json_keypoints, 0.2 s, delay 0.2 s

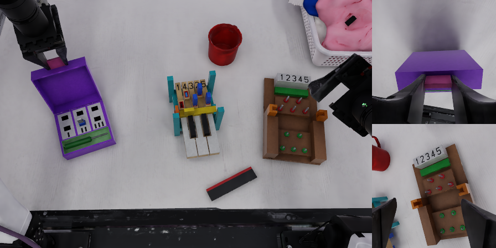R 291 -307 165, 81 -8 -58, -39 -81 -43, 89. L 392 291 152, 19 6 -98, 31 -95 0, 34. Camera -3 6 699, 40 -1 -92, -1 -100 1
{"right": {"points": [192.9, -297.2, 234.0, 311.6, -262.9, 188.4, 269.5, -351.2, 141.4]}, "left": {"points": [369.9, 284.1, 269.7, 400.6, 265.8, 152.0, 383.6, 317.2, 152.1]}}

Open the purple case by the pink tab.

{"right": {"points": [192.9, -297.3, 234.1, 311.7, -262.9, 188.6, 269.6, -351.3, 141.5]}, "left": {"points": [374.4, 282.9, 265.5, 401.2, 262.3, 147.6, 385.5, 311.3, 146.7]}}
